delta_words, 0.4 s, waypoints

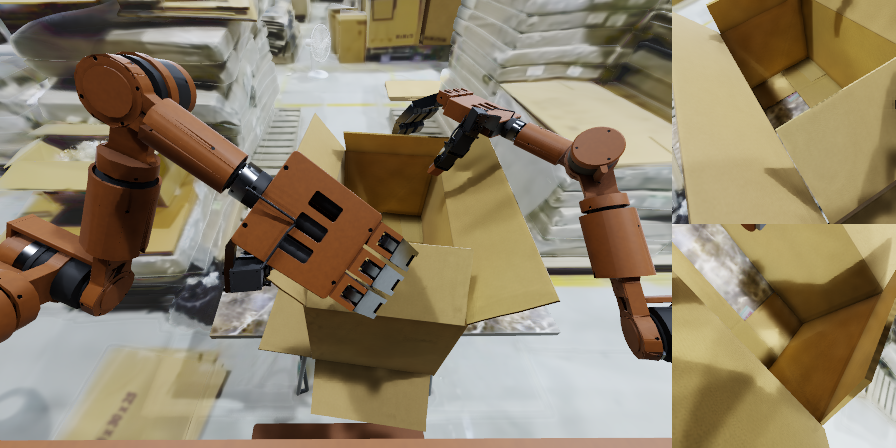R 235 399 630, -27 93 -23, -15 -28 -95, 114, tips -129 -30 147, -227 -163 111, -203 -195 108, -175 -220 96. L -56 362 290, -38 61 70, 91 11 40, 121, tips -132 38 143, -216 178 107, -191 208 105, -161 233 93. Base. Head 0 45. Camera 737, 0 71 71, 100 1 0

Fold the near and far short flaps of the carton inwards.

R right 2 down 16 near 37 tipaway 1 ccw 5 tipright 7t500500500i501500500m501500501r500500500 L right 9 down 22 away 10 tipnear 18 ccw 18t500500500i501500500m500500500r500500500 B500500500 E500499
